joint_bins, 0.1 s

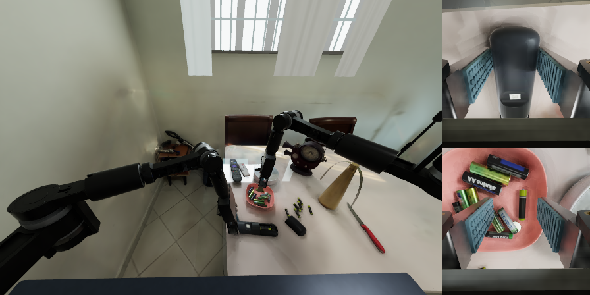R joints 1 74 -49 93 89 -39, 585 -209 59, 1 5 -100, 95 -31 0, 46. L joints 4 94 -61 85 -75 30, 408 -72 18, -3 -26 -96, 100 -8 -1, 46. Torso joints 189. Base. Camera 101 0 623, 83 -2 -56, -2 -100 1

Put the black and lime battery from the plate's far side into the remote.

128 134 135 126 130 129 146 128 128 128 128 128 128 90 128 128 128 128
